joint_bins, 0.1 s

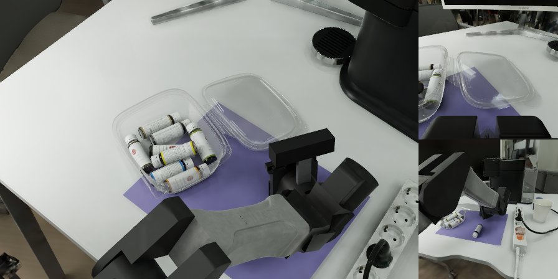R joints -13 157 118 -7 -65 -42, 606 4 15, 49 82 -29, 86 -52 -1, 0. Camera 149 -244 819, 44 38 -81, 65 -76 0

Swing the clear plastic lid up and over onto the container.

129 129 130 128 129 129 0
